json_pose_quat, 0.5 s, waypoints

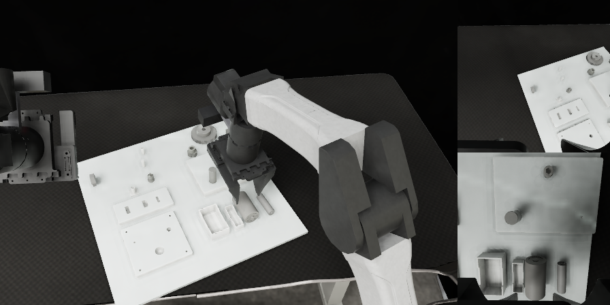R 388 -67 70, 17 7 -98, 39 -92 0, 45. L 341 255 213, 74 0 -68, 0 -100 0, 74. Camera -114 1 711, 69 -4 -72, -6 -100 0
{"right": {"position": [0.388, -0.067, 0.070], "rotation": [0.019, -0.976, -0.196, -0.089], "gripper": 0.045}, "left": {"position": [0.341, 0.255, 0.213], "rotation": [0.001, -0.916, 0.003, -0.402], "gripper": 0.074}}

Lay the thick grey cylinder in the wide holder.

{"right": {"position": [0.396, -0.064, 0.040], "rotation": [0.018, -0.977, -0.196, -0.084]}, "left": {"position": [0.341, 0.255, 0.212], "rotation": [0.001, -0.916, 0.003, -0.401]}}
